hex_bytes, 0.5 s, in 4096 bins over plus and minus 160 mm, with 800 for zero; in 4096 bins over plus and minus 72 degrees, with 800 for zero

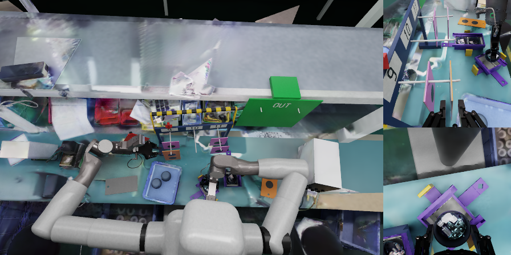R 112 1130 135, -5 98 -21, -98 -1 20, 61. L -149 988 293, 86 51 8, 9 0 -100, 20. Camera 1222, 2 92 39, 100 -2 0

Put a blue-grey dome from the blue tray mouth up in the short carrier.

79A80394B8007FE7FF4F8800800800800800800B8A
